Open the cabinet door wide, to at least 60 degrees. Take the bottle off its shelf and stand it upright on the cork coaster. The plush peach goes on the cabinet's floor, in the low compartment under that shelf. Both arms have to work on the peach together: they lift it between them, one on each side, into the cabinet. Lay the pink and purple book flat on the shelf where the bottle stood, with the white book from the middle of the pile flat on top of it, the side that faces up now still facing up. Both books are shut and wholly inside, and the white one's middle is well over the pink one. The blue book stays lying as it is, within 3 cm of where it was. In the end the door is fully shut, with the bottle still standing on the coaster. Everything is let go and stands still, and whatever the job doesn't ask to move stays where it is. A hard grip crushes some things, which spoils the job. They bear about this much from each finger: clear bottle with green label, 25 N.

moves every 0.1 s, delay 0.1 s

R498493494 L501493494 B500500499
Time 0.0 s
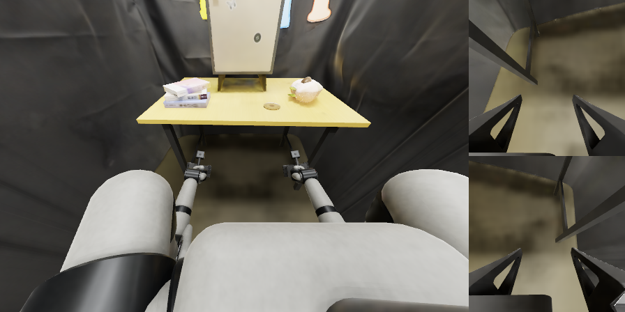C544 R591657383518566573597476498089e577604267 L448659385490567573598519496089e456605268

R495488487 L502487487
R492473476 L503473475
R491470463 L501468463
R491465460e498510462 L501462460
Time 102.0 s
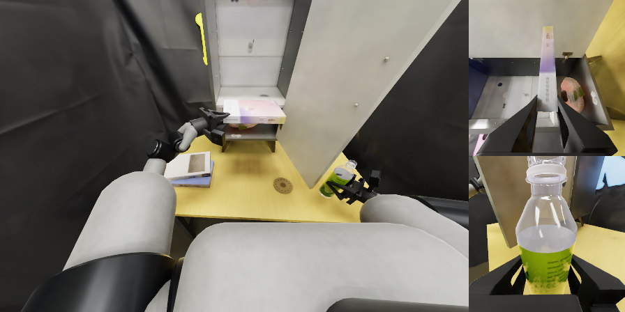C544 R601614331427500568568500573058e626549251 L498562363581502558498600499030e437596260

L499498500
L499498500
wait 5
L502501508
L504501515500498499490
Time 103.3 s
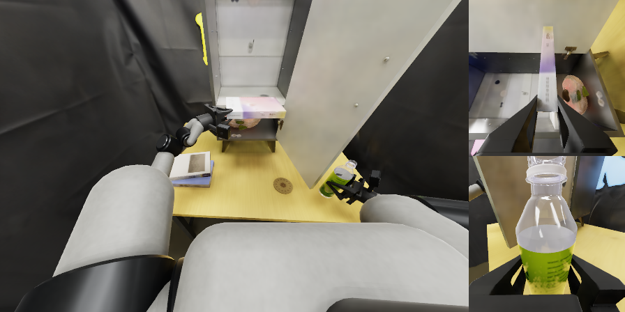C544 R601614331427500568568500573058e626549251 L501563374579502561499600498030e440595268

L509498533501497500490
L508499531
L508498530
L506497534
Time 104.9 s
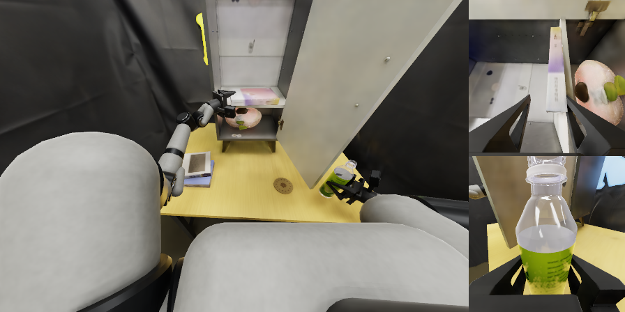C544 R601614331427500568568500573058e626549251 L504562408578495563504600503059e452576297

L502518500496500504500
L501518500496500505500
L501519501496500505500
L500519501496500504500
L499515501497500504500
L497513498497499504500
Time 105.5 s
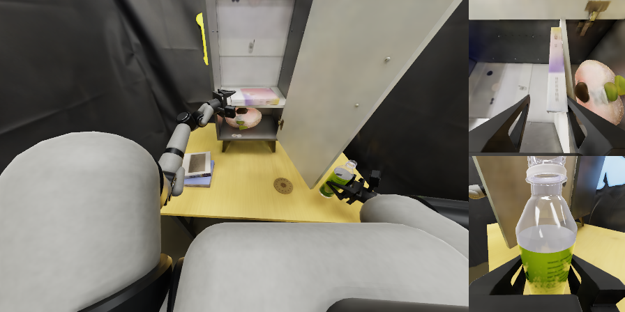C544 R601614331427500568568500573058e626549251 L504562408578495563504600503060e452577297

L495513494497499503500
L487513482497500502500
L479510472
L483506480
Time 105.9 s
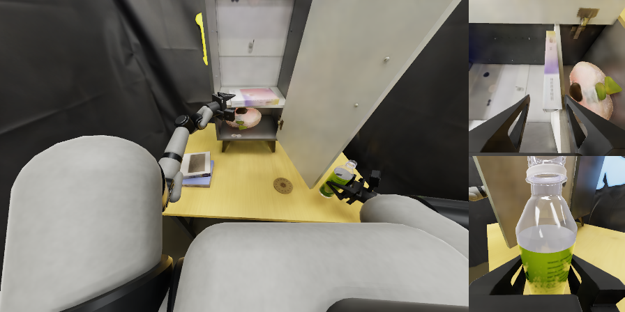C544 R601614331427500568568500573058e626549251 L503564404578498562501600501060e450580293

L484505483499497501500
L487503479498496501500
L502501483496492503500
L515502496493487505500
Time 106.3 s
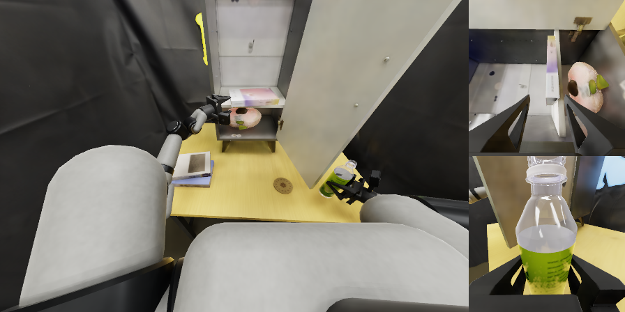C544 R601614331427500568568500573058e626549251 L498564397575500566501600500060e446586285

L530497501494485504500
L538494502494484504500
L523498501496490502500e512506500
L521495501496490502500e512502504
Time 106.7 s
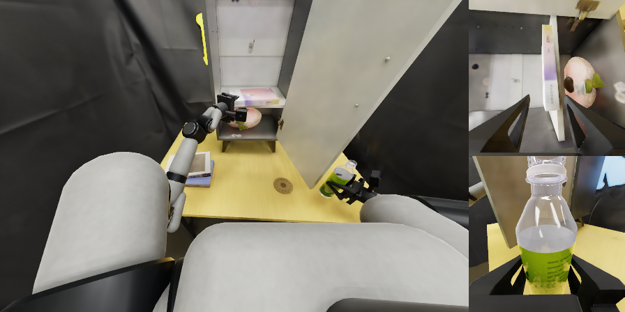C544 R601614331427500568568500573058e626549251 L509563397560510580496600491060e451593281

L523495506494484504500
L526492500496492503500
L525486501498492502500
L523491507495485504500
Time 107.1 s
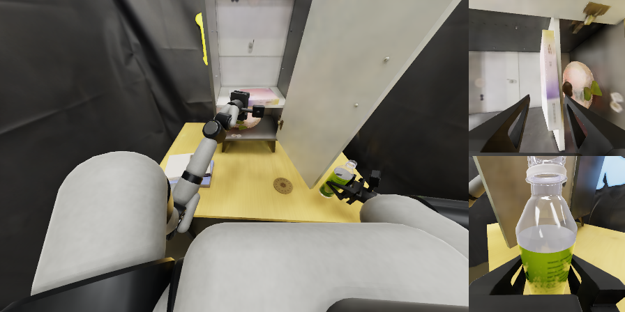C544 R601614331427500568568500573058e626549251 L517562399545517588494599484060e459593284

L534492508495488503500
L523489516497490502500
L507494526498493502500
L505499528
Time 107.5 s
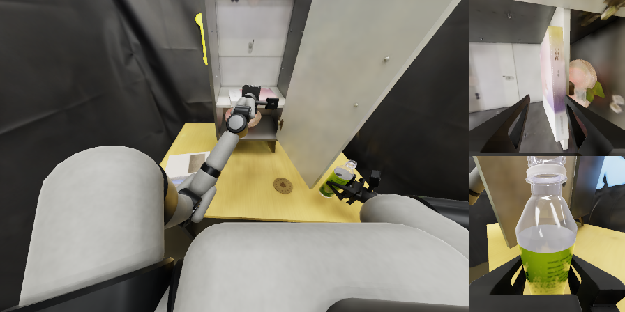C544 R601614331427500568568500573058e626549251 L525559404529523593494597477060e468590291

L502499530
L500496532
L500496531
L501497526
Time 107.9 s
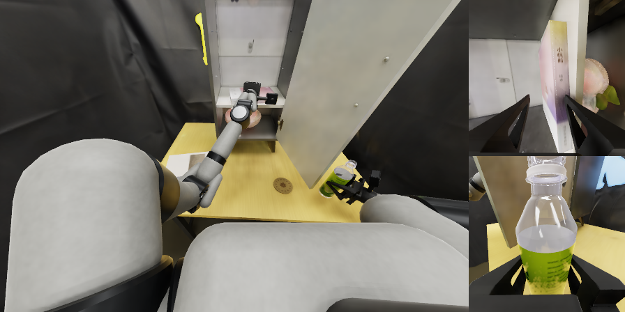C544 R601614331427500568568500573058e626549251 L526560416528525593493597476060e473583297

L501497519
L501497516
L501498514
L500498512
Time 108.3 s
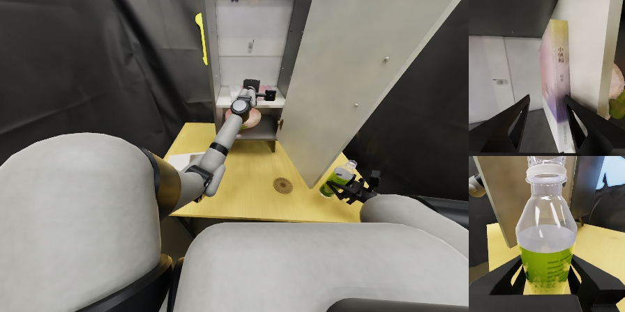C544 R601614331427500568568500573058e626549251 L526559423528525593493597476060e476578301

L500499510
L500499509
L500499509
L499500506
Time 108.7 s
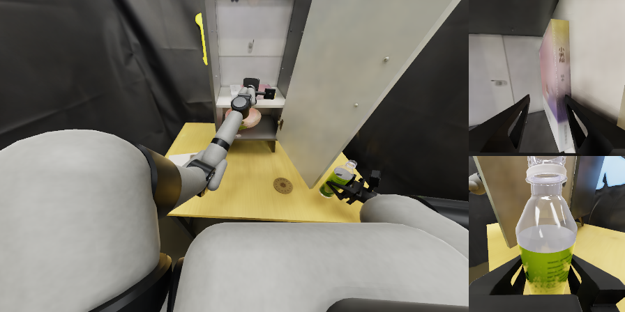C544 R601614331427500568568500573058e626549251 L526559427528525593493597476060e478575304

L499500506
L499500507
L499500505
L499500502
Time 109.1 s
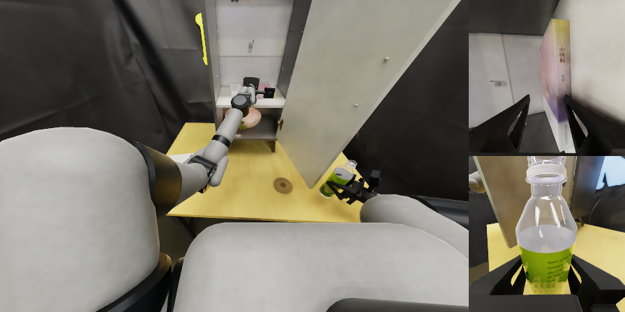C544 R601614331427500568568500573058e626549251 L526559429528525593493597476060e479572305

hold
hold
hold
hold
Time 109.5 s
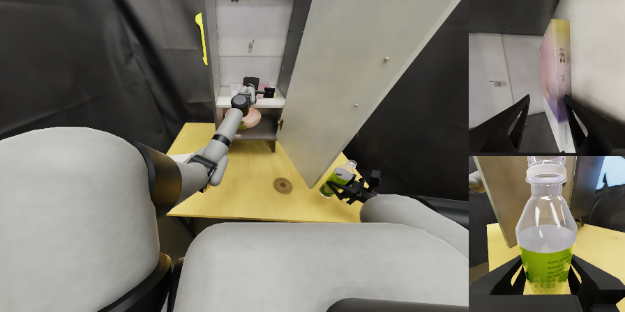C544 R601614331427500568568500573058e626549251 L527559430528525593493597476060e479572305

hold
L498500491
L497499481
L494501470
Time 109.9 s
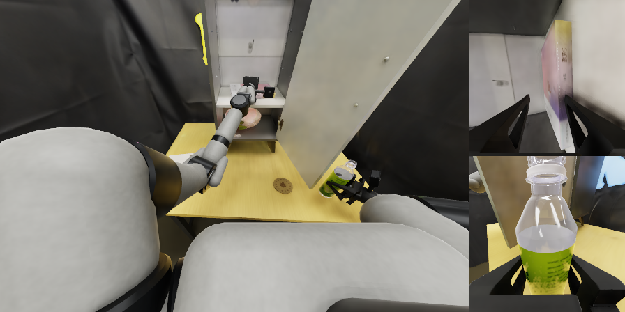C544 R601614331427500568568500573058e626549251 L526557428529523593494597478060e478574304

L493508465499500500500
L490508463
L493509476
L492507476498499502500
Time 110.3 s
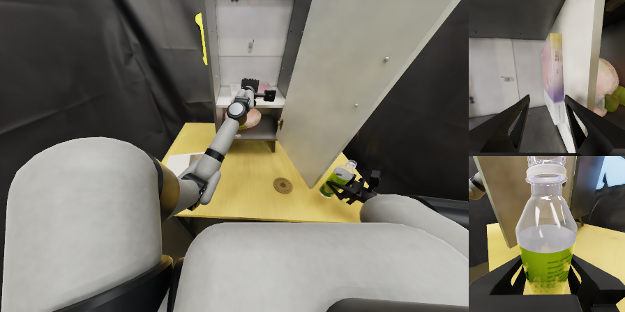C544 R601614331427500568568500573058e626549251 L524557415530522593495598479060e471584297

L491506469498500502500
L491504463
L483513469495498502491
L477518472492498502491
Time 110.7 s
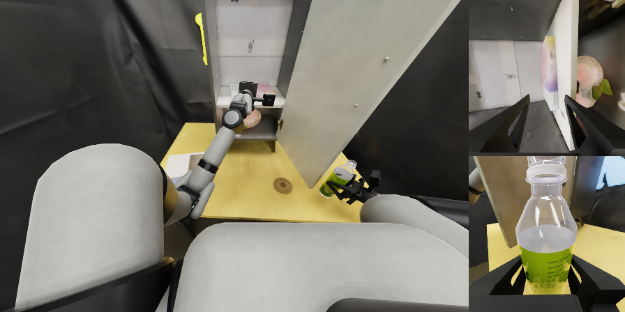C544 R601614331427500568568500573058e626549251 L521557404530523593493597478059e465589291

L478515478493498502493e477506484
L474518484492498502484e478503486
L470521489490497502485
L466522490490497503492
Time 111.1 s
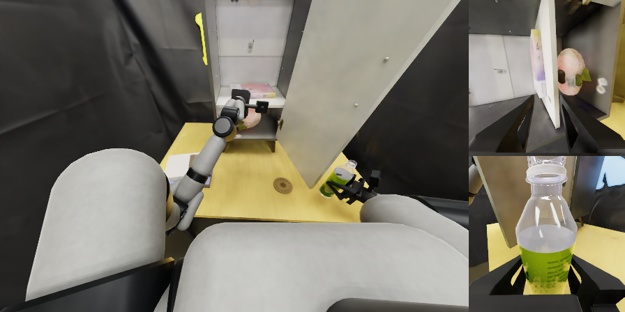C544 R601614331427500568568500573058e626549251 L512563396527532591491595469040e458592285

L481515492493499502500
L480515493493499502485
L476517491491499502485
L466521491490497503490
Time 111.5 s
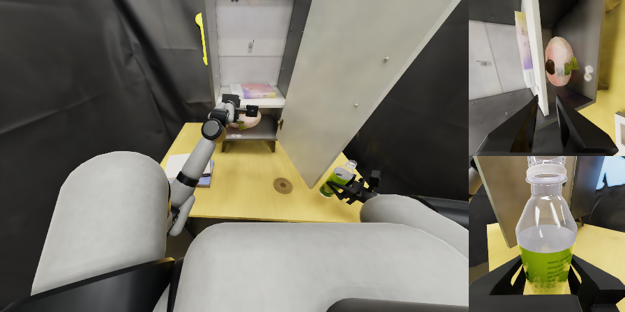C544 R601614331427500568568500573058e626549251 L502568394524542588490591460026e453593281

L480517493492499503500
L481516494493499502489e485496493
L475517493492499502489
L466520493490497503493
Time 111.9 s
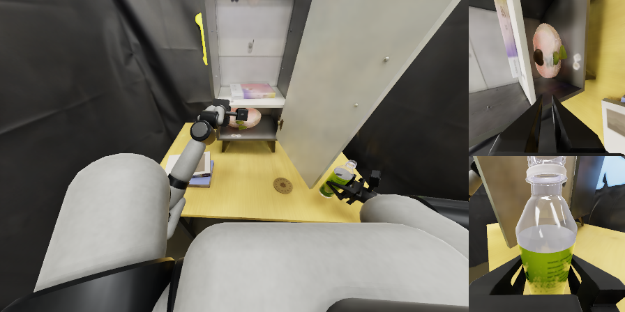C544 R601614331427500568568500573058e626549251 L492575392521551584489586451013e447593278

L479515494493498502500
L482515495493499501500
L475518496492498501500
L466521497491497502500
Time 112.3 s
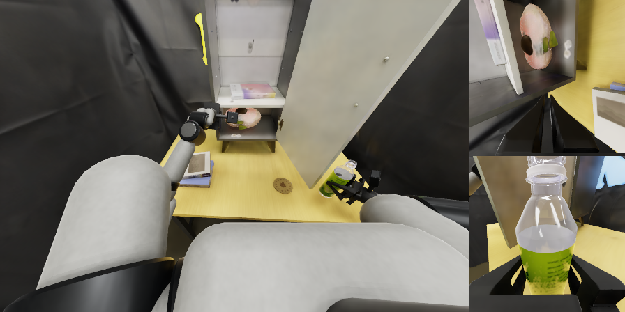C544 R601614331427500568568500573058e626549251 L481580391517558580490581443009e443592276

L480518497493499502500
L480518498493498502490
L475518499492497501490
L465522500491496501500
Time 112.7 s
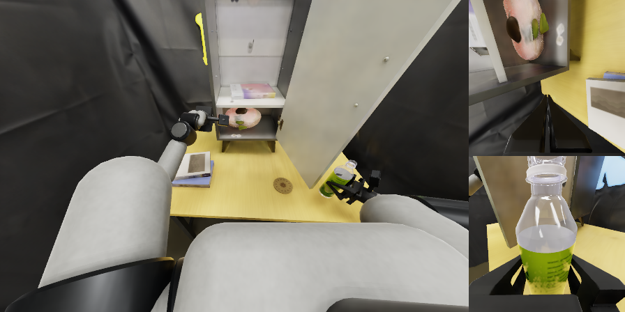C544 R601614331427500568568500573058e626549251 L472585392513565575490576436001e440591274

L478516498494498501500
L479516499494498501500e491493497
L475519500493498501500e490492499
L464520503492496502500
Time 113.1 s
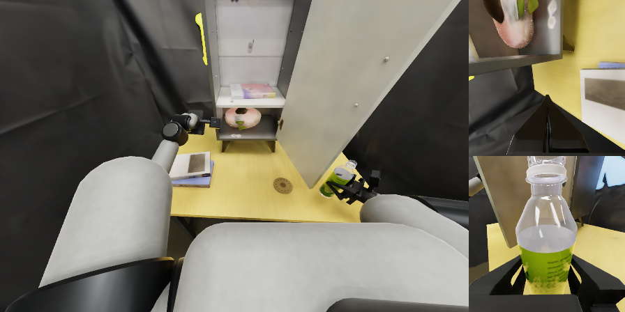C544 R601614331427500568568500573058e626549251 L459594392510572569493569428000e437589273

L478510502496498502500
L480509502496498501500
L475514502494497501500
L465518503493496501500
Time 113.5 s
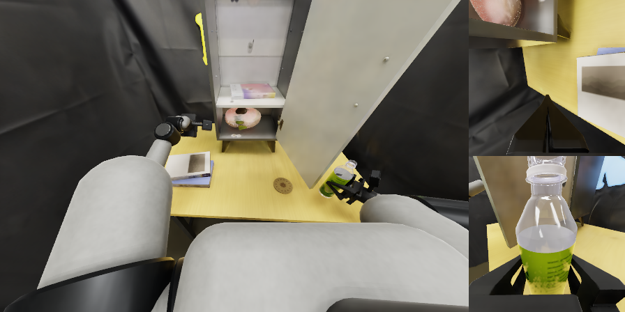C544 R601614331427500568568500573058e626549251 L451598393507575565495566425000e435587274

L479511501495498501500
L479509501495498501500
L474512502494497501500
L465517503493496501500
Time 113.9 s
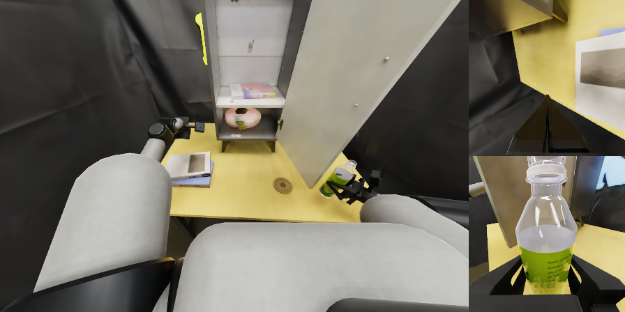C544 R601614331427500568568500573058e626549251 L439604395503580559498560420000e434584276

L478511501495498501500
L481511502495497501500
L478516503494497501500
L473522503492495500500
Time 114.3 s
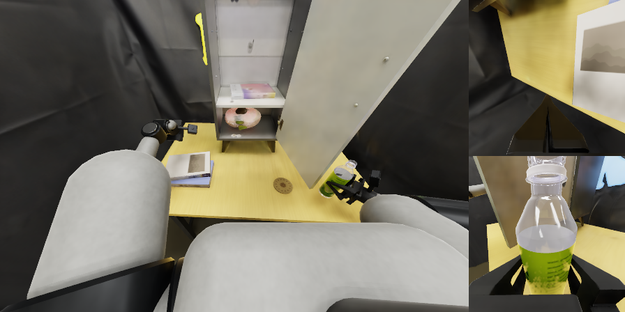C544 R601614331427500568568500573058e626549251 L427610396499585553503553415000e433581278

L482525501492495500500
L492523502494496500500
L497521502495497500500
L496518501496497500500
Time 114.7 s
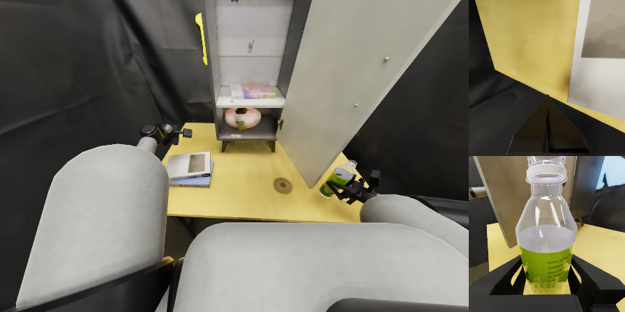C544 R601614331427500568568500573058e626549251 L421620396497589545509545411000e434578282

L498513501497498500500
L500507502
L501506502498500501500
L501506501498500501500
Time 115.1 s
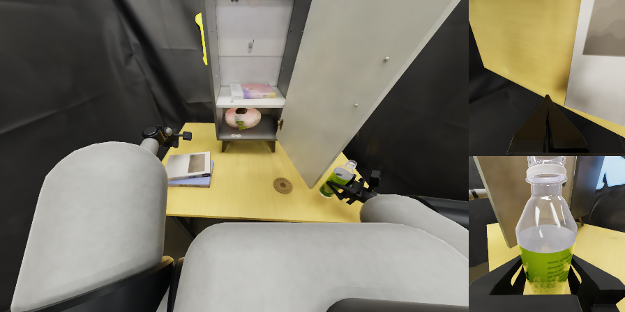C544 R601614331427500568568500573058e626549251 L419625396496591541512541410000e436578285

L501507501498499501500
L501507501
L501507501498499500500
L501507501
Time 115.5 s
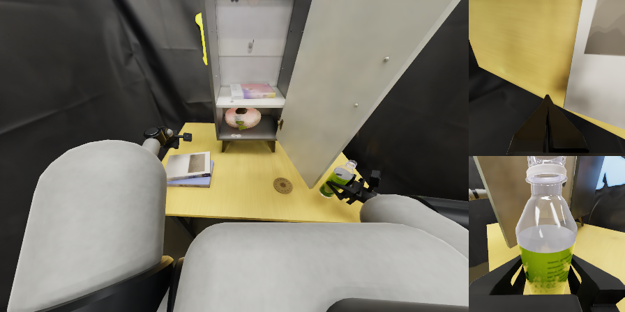C544 R601614331427500568568500573058e626549251 L418628396495592539514539409000e437577286

L501504501
L503501501
L503500501
L503500501
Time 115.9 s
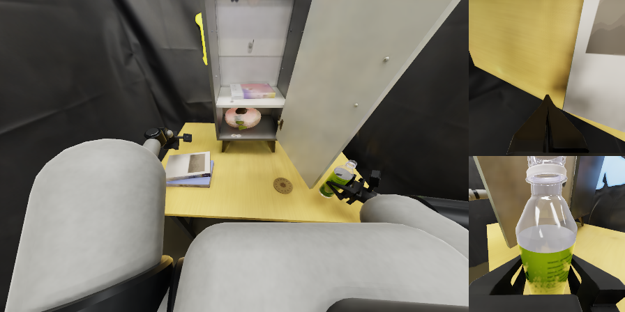C544 R601614331427500568568500573058e626549251 L418629396495592538515538409000e437577287

L503500501
L503500500
L503500500
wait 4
L501504499
L502510498
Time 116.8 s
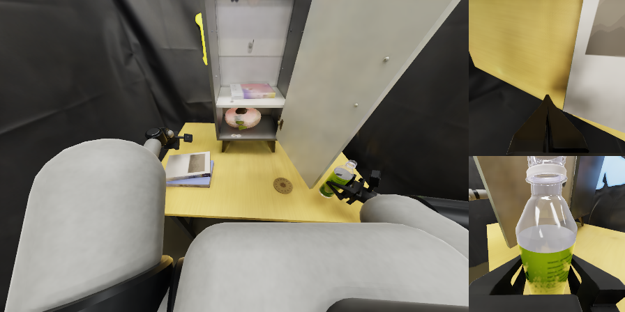C544 R601614331427500568568500573058e626549251 L418629396495592538514538409000e438577287

L505523496499500500500
L507533494
L505531490
L503523488498500500500
